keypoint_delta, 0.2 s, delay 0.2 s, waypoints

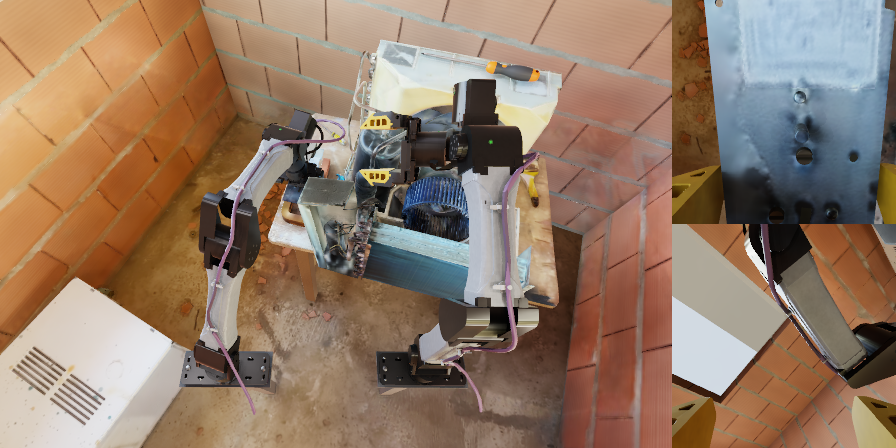R 59 491 410, -93 28 22, 2 65 -76, 65. L -89 821 569, 4 97 24, 97 1 -22, 70. Camera 916, 1 88 47, 100 -1 0

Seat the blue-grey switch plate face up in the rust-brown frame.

R500499501499499501501505495 L498501501459500506539501487
